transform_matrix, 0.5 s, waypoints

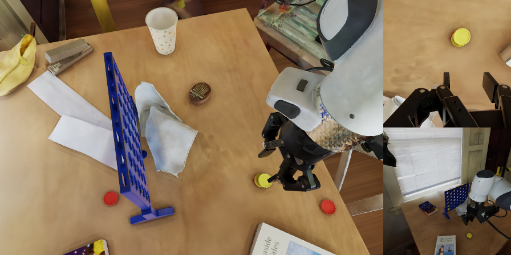R 511 77 127, 17 -9 -98, 49 87 0, 47. Camera 714 81 587, -30 -32 -90, -73 68 -1
matrix: -0.857 0.487 0.172 0.511 0.478 0.874 -0.094 0.077 -0.195 0.002 -0.981 0.127; gripper: 0.047

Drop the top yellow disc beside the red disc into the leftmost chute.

matrix: -0.873 0.488 0.003 0.500 0.488 0.873 0.000 0.088 -0.003 0.002 -1.000 0.026
